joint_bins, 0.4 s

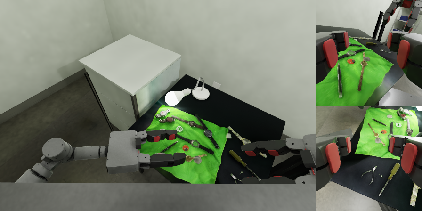R joints 63 42 54 111 -153 -50 33, 322 -323 193, 21 69 -69, 95 -32 -3, 106. L joints -82 -84 118 -103 -80 54 66, 422 -78 147, 14 -98 -12, -96 -16 21, 106. Torso joints 474. Base. Camera 136 0 760, 64 1 -77, 1 -100 -1

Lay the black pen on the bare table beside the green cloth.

128 128 128 128 128 128 128 254 157 117 123 135 122 95 188 255 128 128 128 128
